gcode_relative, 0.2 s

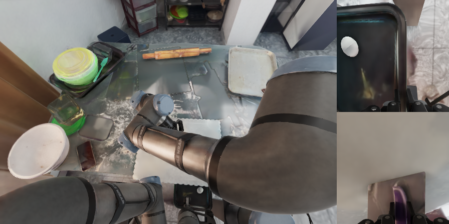R 299 -5 52, -26 -60 -75, 80 -57 18, 19. L 0 -45 -46, 17 0 -98, -98 0 -17, 12. Camera 70 4 773, 47 9 -88, 9 -99 -5

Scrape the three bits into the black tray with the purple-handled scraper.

T1 G91 G1 X-5.1 Y-8.1 Z-0.2 A0.2 B-0.2 C-0.4 S0.1
T2 G91 G1 X0.0 Y0.0 Z0.0 A0.0 B0.0 C0.0 S0.1
